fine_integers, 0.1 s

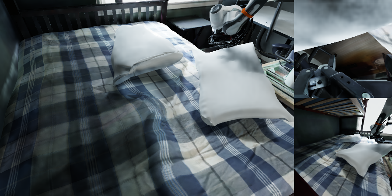R 150 -521 179, -55 -10 -83, 61 -73 -31, 83. Camera 1167 383 749, -30 -68 -67, -92 39 1
15020,-52064,17854,-26771,-10966,8709,8322

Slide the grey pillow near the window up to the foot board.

14011,-48308,22431,-29207,-9866,8199,8350
